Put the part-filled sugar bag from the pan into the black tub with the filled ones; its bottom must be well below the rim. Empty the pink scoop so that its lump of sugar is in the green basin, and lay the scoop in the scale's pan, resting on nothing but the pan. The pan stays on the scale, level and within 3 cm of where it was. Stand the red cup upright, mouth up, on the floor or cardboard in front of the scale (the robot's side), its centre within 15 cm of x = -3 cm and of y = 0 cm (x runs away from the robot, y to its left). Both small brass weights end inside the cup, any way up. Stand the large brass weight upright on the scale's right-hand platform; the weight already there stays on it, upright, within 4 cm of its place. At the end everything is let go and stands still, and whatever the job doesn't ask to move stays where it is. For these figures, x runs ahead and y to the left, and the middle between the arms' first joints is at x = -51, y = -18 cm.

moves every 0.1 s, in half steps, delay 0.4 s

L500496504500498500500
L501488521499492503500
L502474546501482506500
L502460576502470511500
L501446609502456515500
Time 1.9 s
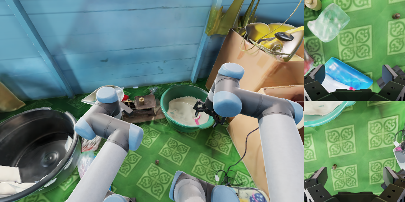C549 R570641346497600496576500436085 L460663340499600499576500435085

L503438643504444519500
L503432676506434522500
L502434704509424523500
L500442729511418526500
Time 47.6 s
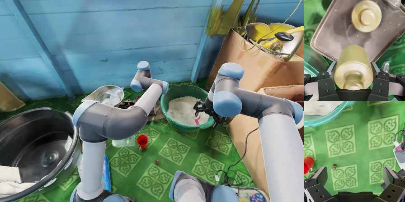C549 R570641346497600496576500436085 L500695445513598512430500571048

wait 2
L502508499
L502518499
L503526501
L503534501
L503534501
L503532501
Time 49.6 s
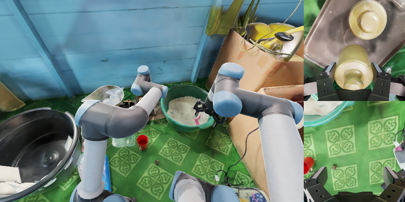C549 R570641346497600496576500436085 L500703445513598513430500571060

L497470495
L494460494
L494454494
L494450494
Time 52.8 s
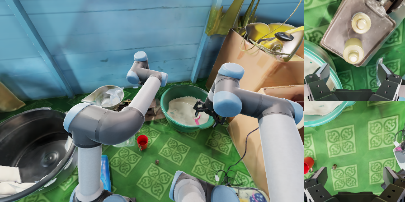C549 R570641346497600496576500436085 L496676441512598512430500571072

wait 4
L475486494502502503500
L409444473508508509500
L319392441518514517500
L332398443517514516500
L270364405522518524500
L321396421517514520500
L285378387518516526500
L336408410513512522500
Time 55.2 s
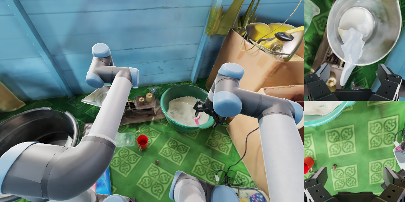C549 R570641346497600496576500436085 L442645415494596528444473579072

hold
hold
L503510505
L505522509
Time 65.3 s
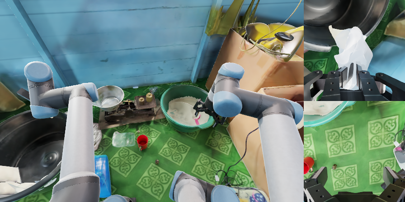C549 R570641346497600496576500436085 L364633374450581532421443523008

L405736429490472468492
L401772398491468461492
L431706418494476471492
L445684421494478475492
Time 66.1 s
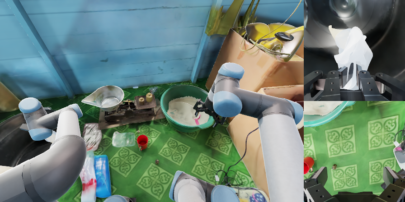C549 R570641346497600496576500436085 L339690361468594514406467507008

L498516497
L500512500
L501508502
L501504502
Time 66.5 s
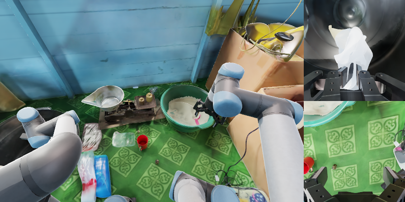C549 R570641346497600496576500436085 L336701355472595512404472503008

hold
hold
hold
hold
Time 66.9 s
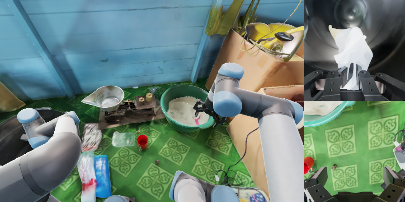C549 R570641346497600496576500436085 L336703355473595512404472502008

L501506502502500503493
L501516502502500508493
L501524502504500511493
L500530500504500511493
L500528500503500510493
L500526500501500506493
L500522500
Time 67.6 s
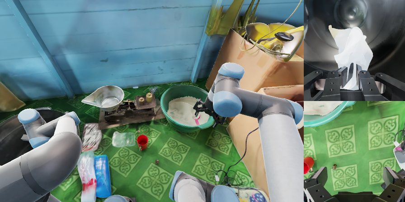C549 R570641346497600496576500436085 L336704355472595512404471502008

L500518500
L500514500
L501508502
L501506502500500500540
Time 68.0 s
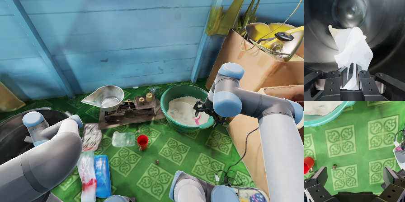C549 R570641346497600496576500436085 L336707355468594513405468501008

L501506502500500500540
L500504500500500500540
L500502500500500500540
L500502500500500500540
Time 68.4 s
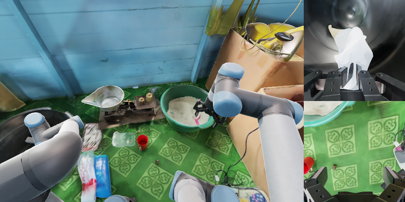C549 R570641346497600496576500436085 L336709355468594513406467501008

L500502500500500500528
L500502500500500500515
L500502500500500500514
L503492498
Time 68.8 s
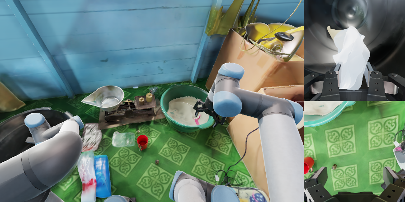C549 R570641346497600496576500436085 L336709355468594513406467501040

L508482498
L511472496500500500505
L513464494500500500505
L513458494500500500511
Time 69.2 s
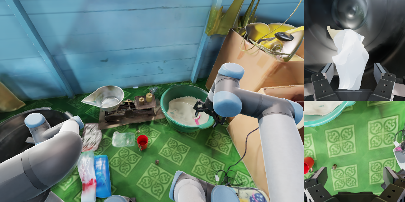C549 R570641346497600496576500436085 L336709355468594513406467501061

L513456494501500502511
L513456494501500502513
L513454494501500502512
L515454493500500500513
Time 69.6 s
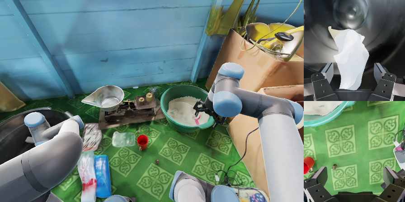C549 R570641346497600496576500436085 L337707355468594513406467501064

L515454493500500500512
L511464496500500500507
L508472498500500500506
L504480500
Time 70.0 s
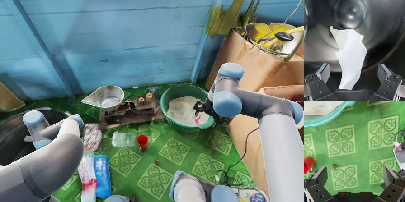C549 R570641346497600496576500436085 L338703354467594514406467501075

L501484502
L500488500
L498488501
L498490501
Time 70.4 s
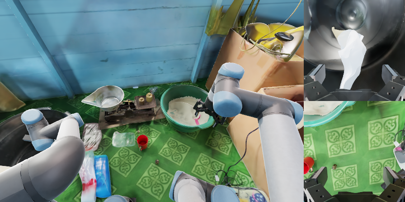C549 R570641346497600496576500436085 L340699353468594513405467501085

L498492501
L500496500
hold
hold
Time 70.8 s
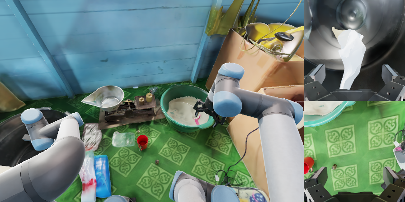C549 R570641346497600496576500436085 L340698353468594513405467501085

hold
hold
hold
L501482502
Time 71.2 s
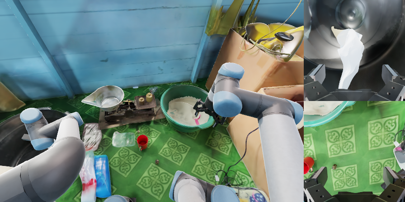C549 R570641346497600496576500436085 L340697353468594513406467501085

L504426500
L512354493
L524290481
L534260468
L537284464
L529342471
L520402479
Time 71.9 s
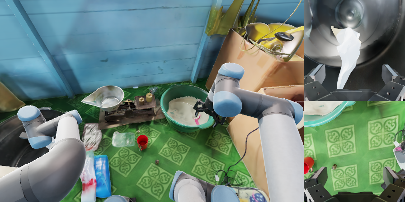C549 R570641346497600496576500436085 L340690353468594513406467501085

L512446488
L506474494
L502486496
L502494499
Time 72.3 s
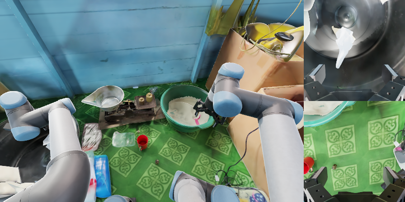C549 R570641346497600496576500436085 L344665350468594513406467501085

hold
hold
hold
hold
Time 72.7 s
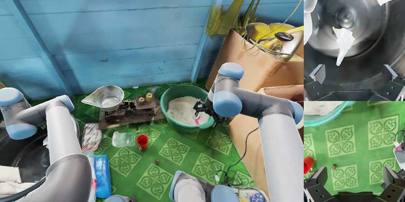C549 R570641346497600496576500436085 L345660349468594513406467501085

hold
R500502507
R495512526502494499500
R486526558503486498500
R471544595505476497500
R450568630507464496500
R424594660510456494500
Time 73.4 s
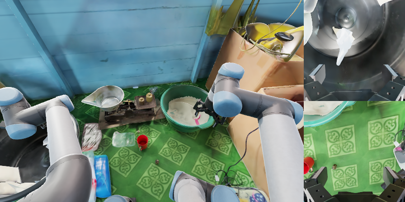C549 R570641346497600496577500436085 L345660349468594513406467501085

R391622680513448494500
R356650690515440493500
R376624647511452496500
R347646641511450496500
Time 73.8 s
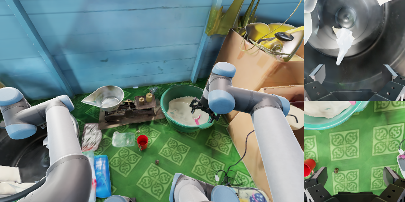C549 R567645356498600498582500442085 L345660349468594513406467501085

R317668627512446497500
R348638597511458498500
R316664586512452497500
R291686568514448496500
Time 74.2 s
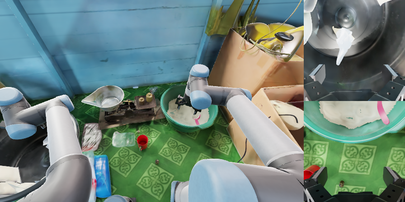C549 R553661376501600503592500461085 L345660349467594514406467501085

R328652548511458498500
R305674529512454497500
R294688508512452500500
R336650499509462499500
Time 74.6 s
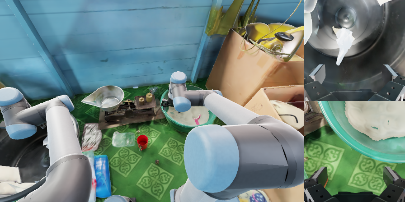C549 R533679390501600507598501480085 L345660349468594513406467501085

R327662481510460501500
R334660465510460501500
R338658453510462501500
R357644449509466499500
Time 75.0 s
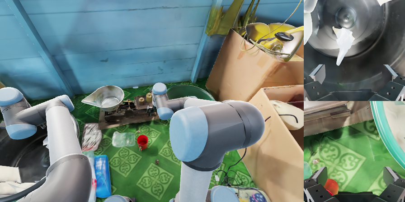C549 R510699394500599512600501499085 L345660349468594513406467501085

R390612454507474500500
R428576466504482500500
R458546481503490501500
R478524490502494499500
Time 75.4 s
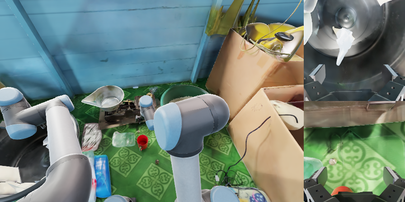C549 R490718391497599516599501516085 L345660349468594513406467501085

R488512496
R495506499
R497504499
hold
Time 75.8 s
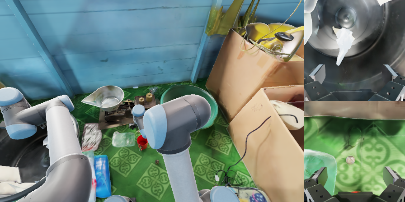C549 R480729387495598518597500524085 L345660349468594513406467501085

hold
hold
hold
hold
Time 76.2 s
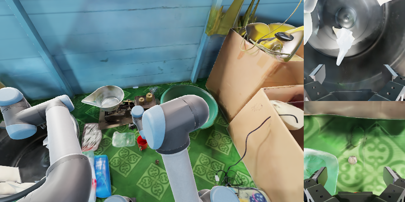C549 R479730386495598518597500525085 L345660349468594513406467501085

R497510499500500500469
R494520501500500500469
R492532502500500500460
R490538503500500500460
R493532504500500500466
R495532503500500500480
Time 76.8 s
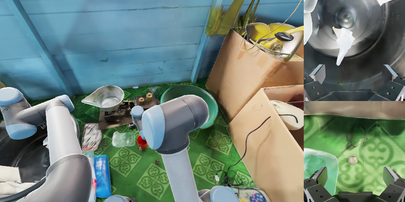C549 R479730386496598518597500525085 L345660349468594513406467501085

R496530505500500500490
R498528504500500500491
R498526504
R498524504
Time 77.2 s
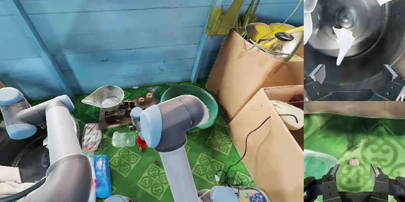C549 R478734387496598518597500525046 L345660349468594513406467501085

R498522504
R499522505
R499516503
R501510502
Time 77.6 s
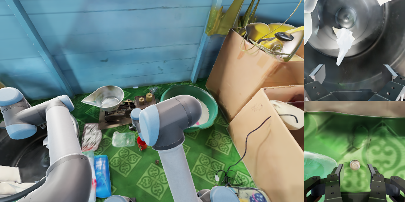C549 R478738387496598518597500525036 L345660349468594513406467501085

R501506502500500500464
R500502500500500500464
R500502500500500500464
hold
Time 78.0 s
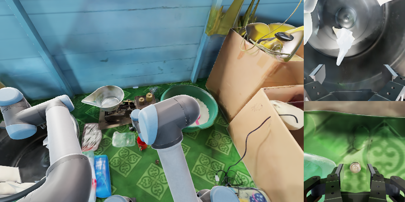C549 R477740388496598518597500525036 L345660349468594513406467501085

R500500500500502500479
R500500500500502500492
R500500500500502500491
R500500500500500500491
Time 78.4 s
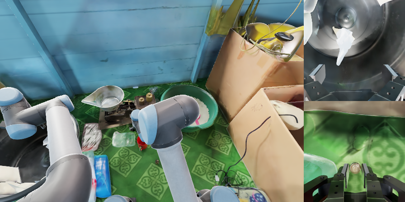C549 R477741388496598518597500526015 L345660349468594513406467501085

hold
hold
hold
hold
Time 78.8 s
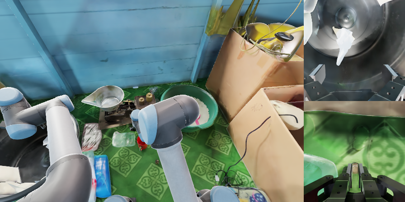C549 R477741388496598518597500525009 L345660349468594513406467501085

R500492500
R500484500
R500476500
R500468500
R500462500
R500460500
R500468500
R500476500
R500482500
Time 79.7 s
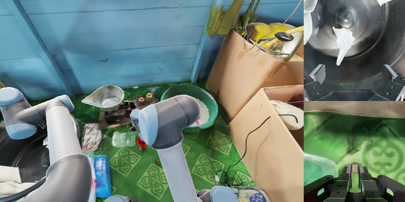C549 R477739388496598518597499525009 L345660349468594513406467501085

R502488499
R502492499
R502494499
hold
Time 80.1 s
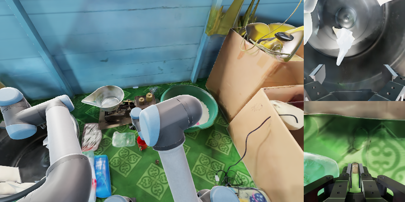C549 R477736388496598518597499525009 L345660349468594513406467501085

hold
hold
hold
hold
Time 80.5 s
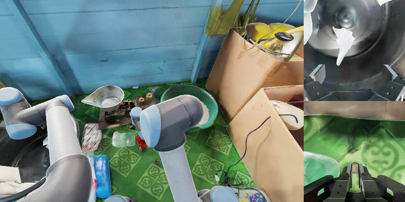C549 R478734388496598518597499525009 L345660349468594513406467501085

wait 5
R502486492
R512446469
R526396435
R541348398
R553324367
R559330357
R552364373
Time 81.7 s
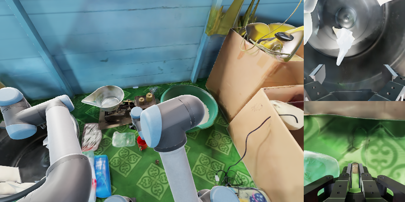C549 R478732387496598518597500525009 L345660349468594513406467501085

R537408407
R523446442
R513470467
R506484482
